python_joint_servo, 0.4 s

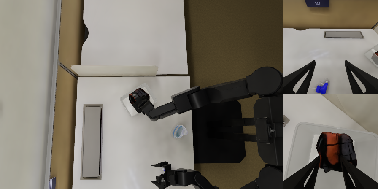R joints -41 -4 25 -46 -28 -70 46, 566 -196 83, 31 -38 -88, -77 -63 0, 54. L joints 24 -34 -39 111 26 44 -58, 490 218 263, 82 0 -57, 0 -100 -1, 79. Camera 555 -14 1367, -1 -17 -98, -100 2 1
right.servo_j([-0.716, -0.065, 0.443, -0.794, -0.489, -1.221, 0.799])
right.gripper.move(0.054)
left.servo_j([0.420, -0.590, -0.689, 1.943, 0.459, 0.768, -1.004])
left.gripper.move(0.079)

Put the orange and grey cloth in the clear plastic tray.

right.servo_j([-0.718, -0.062, 0.450, -0.802, -0.478, -1.231, 0.819])
right.gripper.move(0.055)
left.gripper.move(0.080)
